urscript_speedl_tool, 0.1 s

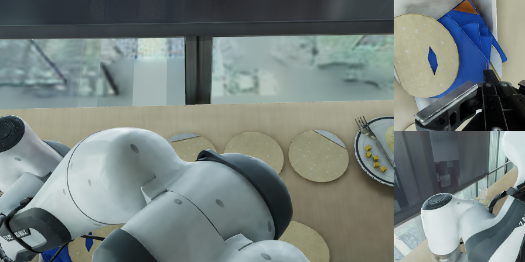R -289 1136 503, -1 100 1, -100 -1 8, 2. Camera 1211, 0 85 53, 100 0 0

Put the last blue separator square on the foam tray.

speedl(in_tool([0.000, 0.000, 0.000, 0.00, 0.00, 0.00]), a=5)
rq_move(255)
